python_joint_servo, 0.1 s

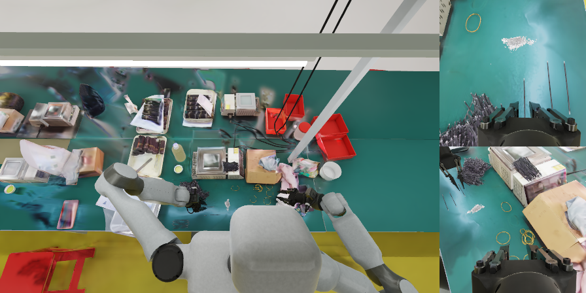R joints 56 -26 -107 123 31 -23 -50, 308 -258 170, 29 58 -76, 89 -46 -1, 32. L joints 143 47 -52 -113 -54 9 1, 270 142 11, 2 -43 -90, -100 -3 0, 20. Camera 29 58 1330, 44 0 -90, 1 -100 0
right.servo_j([0.973, -0.452, -1.862, 2.147, 0.549, -0.410, -0.879])
right.gripper.move(0.032)
left.servo_j([2.504, 0.825, -0.909, -1.974, -0.940, 0.151, 0.018])
left.gripper.move(0.020)

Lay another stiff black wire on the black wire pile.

left.servo_j([2.508, 0.827, -0.910, -1.971, -0.951, 0.160, 0.018])
left.gripper.move(0.009)
